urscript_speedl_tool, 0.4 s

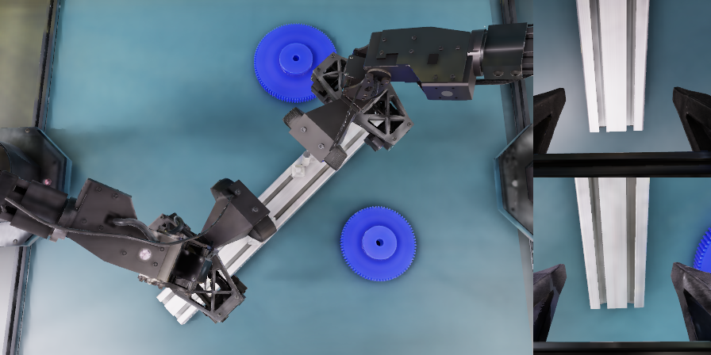R 114 690 255, -2 100 0, -70 -2 71, 74. L -110 685 26, 3 100 -1, 70 -3 -71, 73. Camera 787, -3 97 23, 100 3 0

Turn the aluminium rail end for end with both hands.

speedl(in_tool([0.000, 0.001, 0.082, 0.00, 0.00, 0.00]), a=5) # right
rq_move(0) # right
speedl(in_tool([-0.002, -0.003, 0.086, -0.01, 0.00, -0.01]), a=5) # left
rq_move(1) # left
